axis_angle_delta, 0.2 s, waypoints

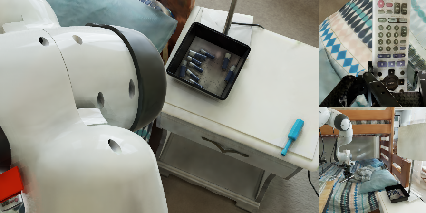R 240 439 215, -6 -18 -98, -68 73 -9, 52. Camera 135 13 1123, 38 15 -91, 36 -93 0

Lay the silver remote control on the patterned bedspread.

position: -1.8 2.7 -3.2; rotation: 0.18 -0.50 -0.85 3.2; gripper: 1.2
